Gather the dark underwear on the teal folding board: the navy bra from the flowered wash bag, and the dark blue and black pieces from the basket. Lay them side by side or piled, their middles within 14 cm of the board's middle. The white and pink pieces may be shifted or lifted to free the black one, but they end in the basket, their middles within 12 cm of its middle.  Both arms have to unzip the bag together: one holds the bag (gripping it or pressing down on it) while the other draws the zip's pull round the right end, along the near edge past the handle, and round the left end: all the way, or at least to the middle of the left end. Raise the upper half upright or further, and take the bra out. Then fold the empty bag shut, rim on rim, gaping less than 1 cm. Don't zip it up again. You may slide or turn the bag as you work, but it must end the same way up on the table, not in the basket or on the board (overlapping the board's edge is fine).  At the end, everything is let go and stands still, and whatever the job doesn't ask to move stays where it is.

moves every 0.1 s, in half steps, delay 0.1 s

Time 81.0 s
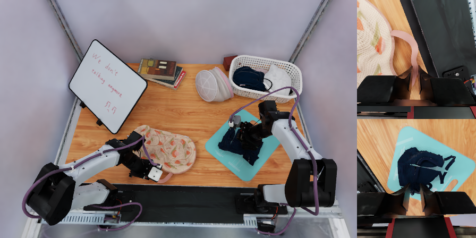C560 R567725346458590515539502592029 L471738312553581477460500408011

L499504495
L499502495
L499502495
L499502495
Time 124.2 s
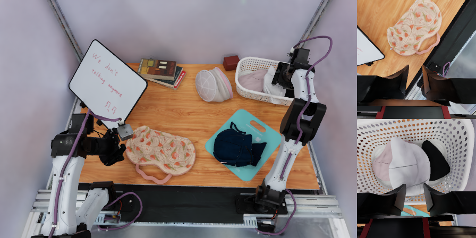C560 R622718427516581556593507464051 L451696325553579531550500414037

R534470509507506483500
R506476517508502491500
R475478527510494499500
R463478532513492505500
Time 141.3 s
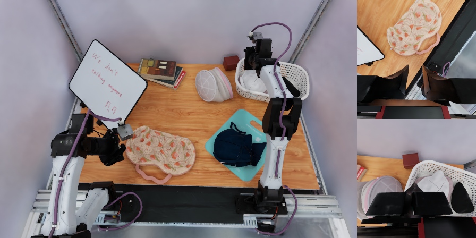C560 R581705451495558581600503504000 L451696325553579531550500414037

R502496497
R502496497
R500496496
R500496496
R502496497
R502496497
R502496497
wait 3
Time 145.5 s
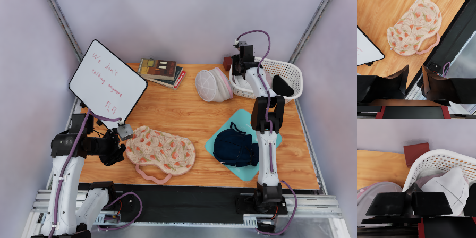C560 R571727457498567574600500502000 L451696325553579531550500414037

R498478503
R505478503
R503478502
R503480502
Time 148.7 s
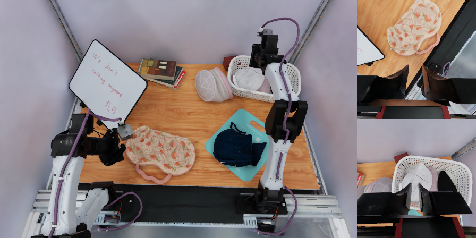C560 R590698446510561579599503485021 L451696325553579531550500414037

R596532438476528502510
R595532437476528502508
R597534437476528502510
R595540437475528504509
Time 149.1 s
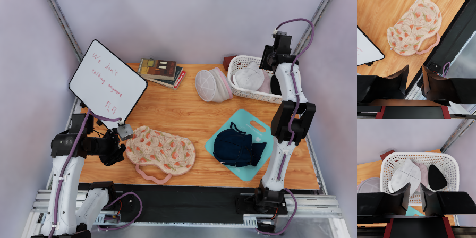C560 R604698440517565574597503474032 L451696325553579531550500414037

R586546441475526504507
R578562446475522504506
R569568454476518505505
R557574462476514505500
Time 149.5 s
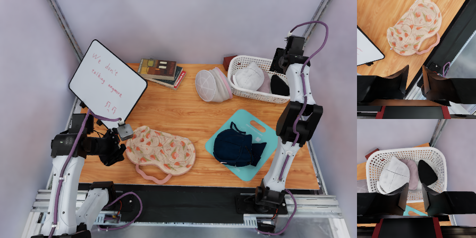C560 R618700434524569568593503464044 L451696325553579531550500414037

R538568467479510504500
R531572472479508504506
R524578475478506506506
R525576477479506504500
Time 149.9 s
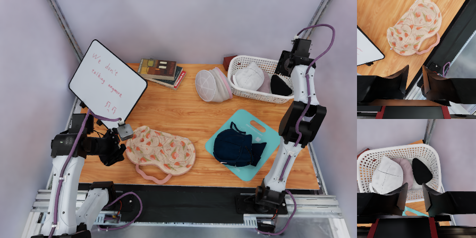C560 R622701432526570566592502461047 L451696325553579531550500414037

R527578478479506504500
R525582477478506506500
R522586478478504506500
R521590480478504506500
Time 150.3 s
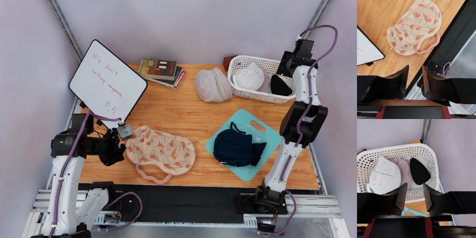C560 R625702431527571565591502459049 L451696325553579531550500414037

R521594480478504506500
R519590483478504506500
R515584486479502504500
R512580488481502505500
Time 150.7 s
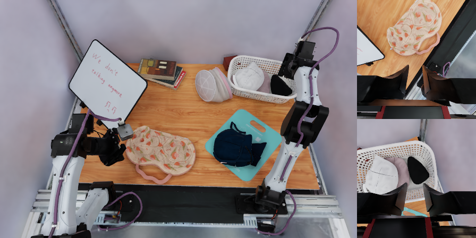C560 R627704430528572564591502458049 L451696325553579531550500414037

R509576489481502505500
R509574489481502505500
R509576489481502505500
R509568489482500503500
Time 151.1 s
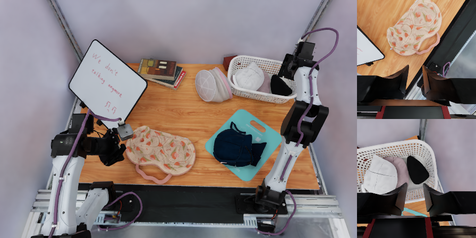C560 R627706430528573562590502457049 L451696325553579531550500414037

R505546487487500502500
R502518489493500500500
R499498495
R498494496
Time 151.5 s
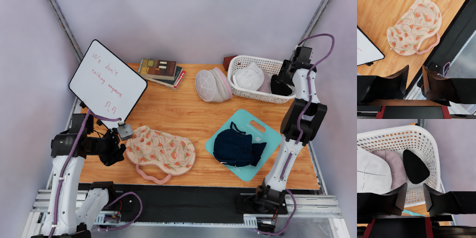C560 R628715429527578557590501457049 L451696325553579531550500414037

R497492498
R498492499
R498492499
R497492501
R497492501
R497492501
R497492501
R497492501
R502518517
R505542535500502500500
R506546538
R511568553500506500500
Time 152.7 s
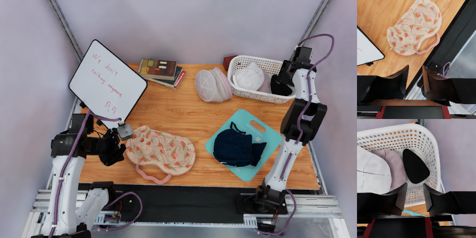C560 R629716429527578556590500457049 L451696325553579531550500414037

R513578556500508500500
R514564555503508499500
R512558551505508499500
R509548545505506499500
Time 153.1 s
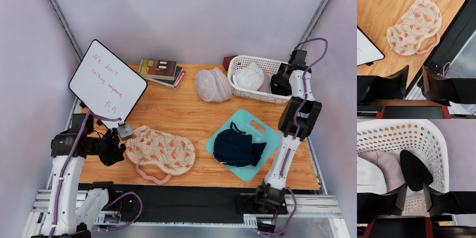C560 R630728434526581553590500456049 L451696325553579531550500414037

R508532542508506498500
R507530539508506498500
R507532532506506497500
R505534531506506497500
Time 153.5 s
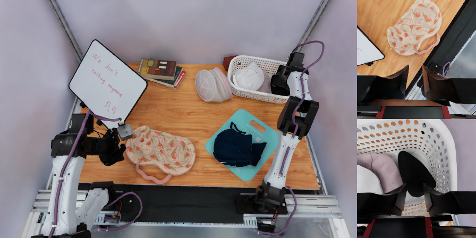C560 R631732436526580553590500456049 L451696325553579531550500414037

R504528528506506497500
R504528528506504497500
R504528525506504497500
R504534525505504499500
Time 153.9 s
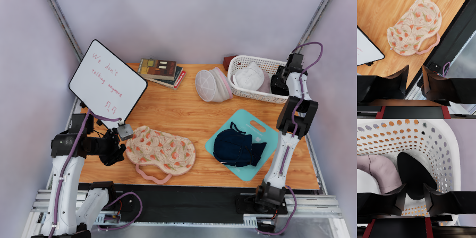C560 R632733438527579555590500456049 L451696325553579531550500414037

R503540523
R502546520
R502544517
R501542514500504500460
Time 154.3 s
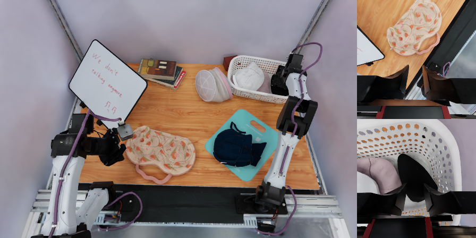C560 R632734439527578556590501456049 L451696325553579531550500414037

R500540512498504499460
R499542509497504501461
R504554493490506501486
R507552492490508501491
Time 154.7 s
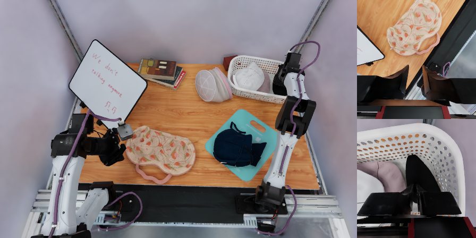C560 R630733442527576560590502457009 L451696325553579531550500414037

R508546491492506502491
R511542490490506501491
R510536487491506499491
R511534485491504499491
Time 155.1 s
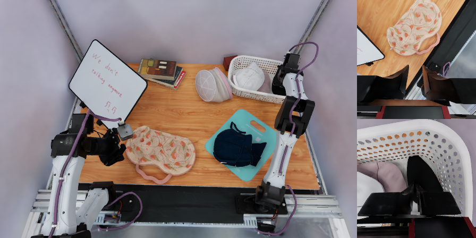C560 R630735443527576560590502456009 L451696325553579531550500414037

R508534482490504501491
R507534483490504501491
R507534483490504501491
R507532483490504501491
R506532482490502501491
R506532482490502501491
R506532482490502501491
R506534482490502501491
R506534482490502501491
R506534482490502501491
R506534482490502501491
R506532482490502501491
R502516492496502500491
R502500501500500500491
R501484503503500499491
R502468504505500499491
R501436505511500497491
R502404508516500496491
R502362508523500493491
R502320508531500490491
R502322508531500490491
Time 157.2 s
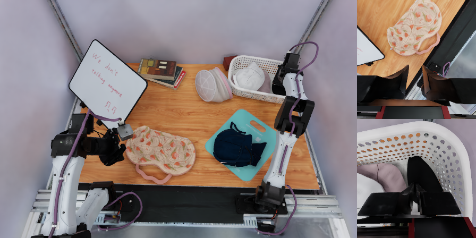C560 R630734443528575560589502455009 L451696325553579531550500414037

R504330509531500490491
R502346513530498492491
R497324512536498491491
R495334513533496491491
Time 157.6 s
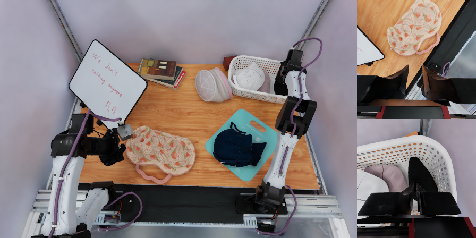C560 R631727443530574561589502454009 L451696325553579531550500414037

R492338514533496491491
R492346514533496491491
R493356517530496492491
R490322513537494492491
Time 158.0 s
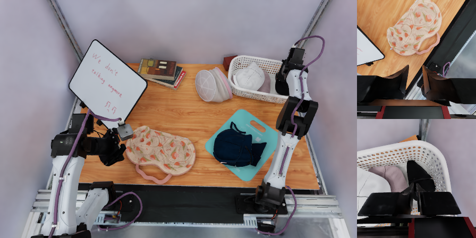C560 R632723442531572562589502454009 L451696325553579531550500414037

R489324515537494492491
R489330515536494491491
R490352513532494493491
R482348492535494492491
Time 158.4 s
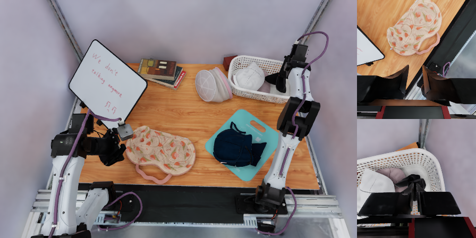C560 R632715443532569565589502454009 L451696325553579531550500414037

R471330471538494490491
R473332475538494490491
R481324501544494489491
R488344525544494489491
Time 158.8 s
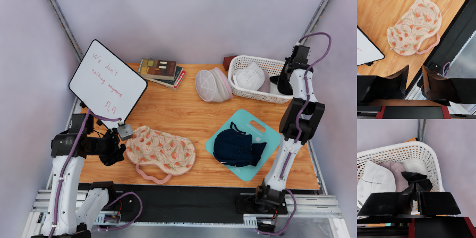C560 R630710436532568565589503454009 L451696325553579531550500414037

R469384501532490493491
R448404470522486494491
R439402457520484493491
R430380457525482494491
